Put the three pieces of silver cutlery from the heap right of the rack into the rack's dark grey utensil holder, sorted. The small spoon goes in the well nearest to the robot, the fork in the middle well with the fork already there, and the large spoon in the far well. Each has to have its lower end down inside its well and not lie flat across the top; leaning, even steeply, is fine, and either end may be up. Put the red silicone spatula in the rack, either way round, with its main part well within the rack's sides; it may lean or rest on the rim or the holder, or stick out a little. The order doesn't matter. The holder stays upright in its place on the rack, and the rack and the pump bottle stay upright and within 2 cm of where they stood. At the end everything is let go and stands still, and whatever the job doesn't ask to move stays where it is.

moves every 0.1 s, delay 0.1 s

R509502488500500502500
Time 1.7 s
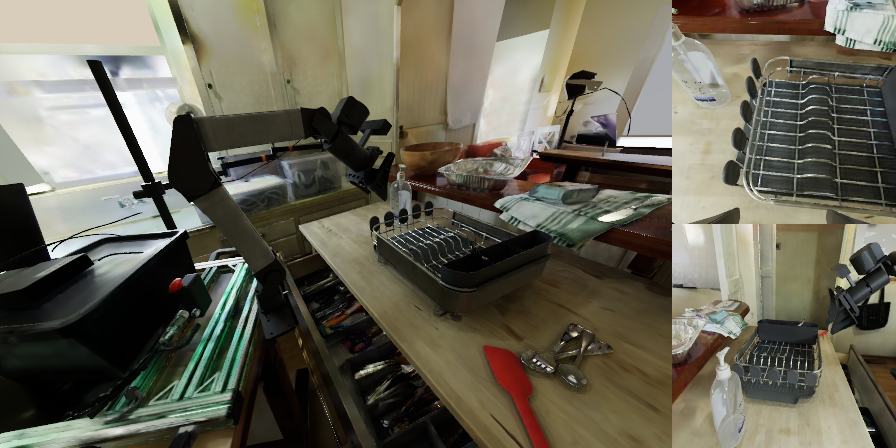C526 R524554393567567532545498411074

R517504476499500503500
R518505475499500504500
R518509473498498505500
R516513474498496507500
R518514469498495508500
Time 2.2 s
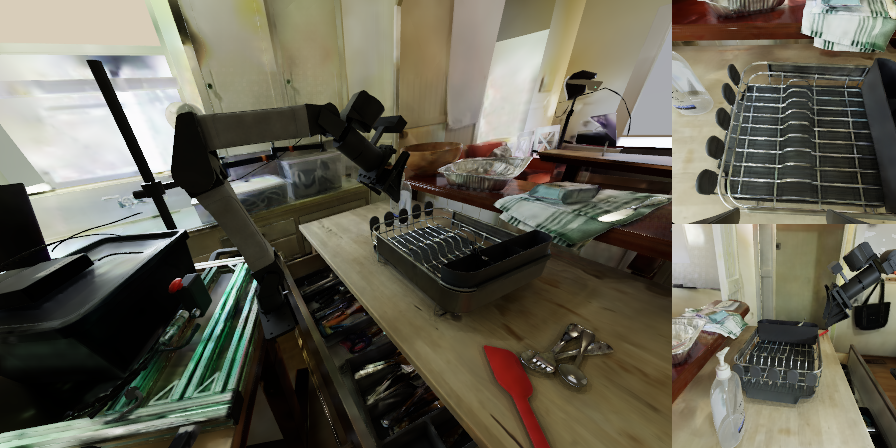C526 R530553385568566530541499409074

R512513476498496507500
R510513477499494507500
R510514475500494507500
R515513468500494508500
R510513474500496507500
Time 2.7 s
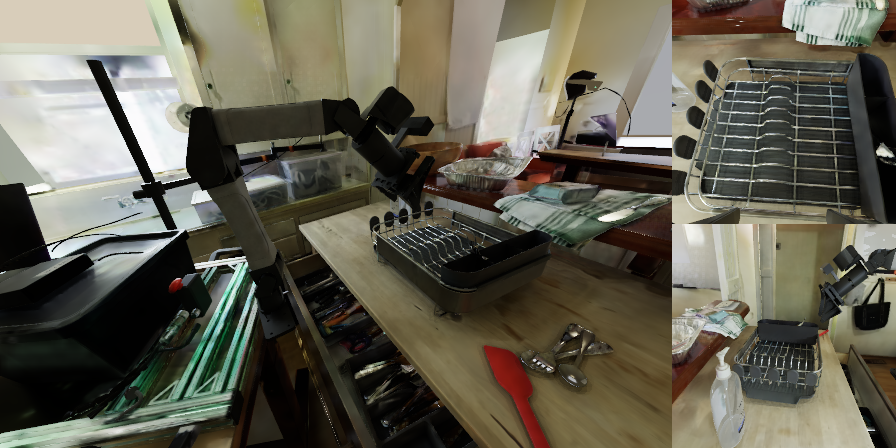C526 R539555371565570530541501409074

R508514477500495507500
R507515475501494506500
R512514469501494506500
R509514474501496506500
R508515475501496506500
